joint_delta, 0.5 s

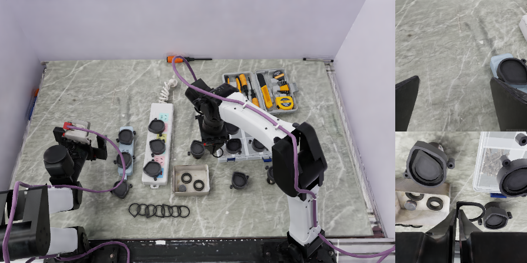R joints 38 115 96 -64 3 29, 297 -65 101, 13 3 -99, 15 -99 -1, 3. L joints 7 78 10 58 15 9, 345 311 106, 98 -13 -17, -15 -98 -10, 88. Camera -160 -4 976, 51 -2 -86, -1 -100 1

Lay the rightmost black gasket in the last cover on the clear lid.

R406586644442463399497
